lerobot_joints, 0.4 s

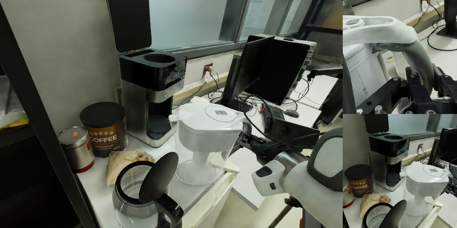R joints 62 7 -30 -155 -98 112 -4, 462 20 179, 68 -68 -26, -73 -65 -22, 23. Camera 430 520 523, 46 -70 -55, -80 -59 8
{"j1.pos": 61.7, "j2.pos": 7.2, "j3.pos": -30.3, "j4.pos": -154.9, "j5.pos": -97.6, "j6.pos": 112.1, "j7.pos": -4.1, "grip.pos": 26}

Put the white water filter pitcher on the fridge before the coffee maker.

{"j1.pos": 61.8, "j2.pos": 9.9, "j3.pos": -29.7, "j4.pos": -153.5, "j5.pos": -98.6, "j6.pos": 114.2, "j7.pos": -3.6, "grip.pos": 0}
